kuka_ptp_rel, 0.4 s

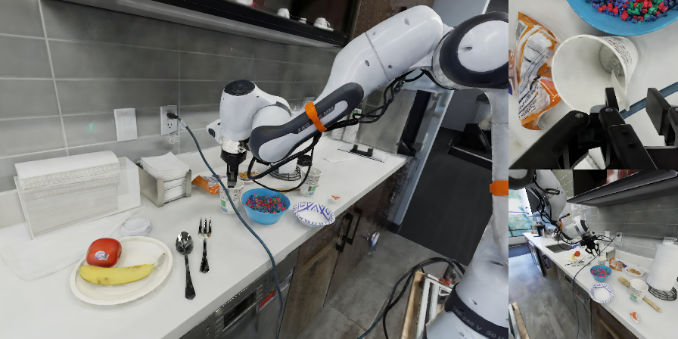R joints -6 21 16 -108 -40 135 -7, 677 48 152, 27 -33 -91, -61 67 -42, 30. Camera 189 635 535, 52 -75 -40, -79 -60 11

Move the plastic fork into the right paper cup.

PTP_REL {A1 0.05, A2 1.03, A3 -0.51, A4 0.18, A5 -1.13, A6 0.88, A7 0.41}
GRIP(30.0)
